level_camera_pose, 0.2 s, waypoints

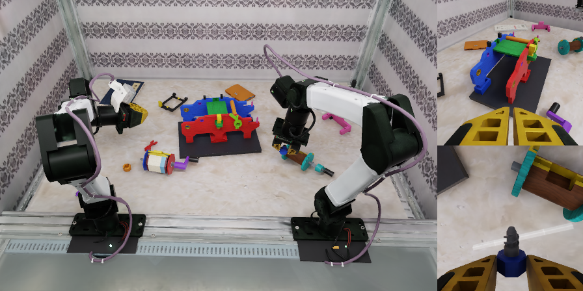R 195 710 737, -7 98 18, 94 13 -33, 22. L -221 631 806, 83 29 47, 49 0 -87, 0. Camera 820, 0 69 73, 100 0 0
R549678434493598518594513467022 L445658451583529547549500413000

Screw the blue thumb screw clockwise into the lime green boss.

R538676441483596522597520484000
